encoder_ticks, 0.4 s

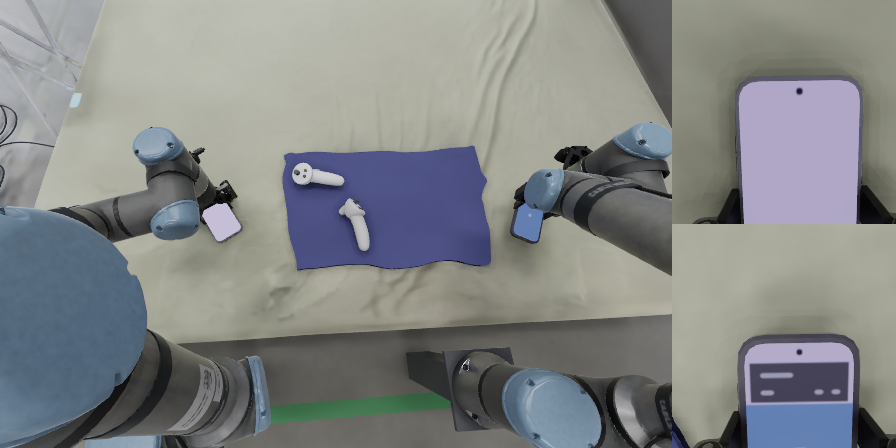R joints -101 -101 -126 -43 90 16, 419 -544 44, 0 1 -100, -45 -89 -1, 76. L joints -75 -105 -129 -36 90 -18, 460 313 6, 0 0 -100, 53 -85 0, 78. Camera 137 28 756, 35 -5 -94, -5 -100 4
902,893,620,1556,3076,2226,76,1189,851,580,1641,3072,1845,78

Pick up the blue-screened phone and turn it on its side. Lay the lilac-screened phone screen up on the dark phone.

902,893,620,1556,3076,2226,44,1188,878,589,1604,3072,1844,44
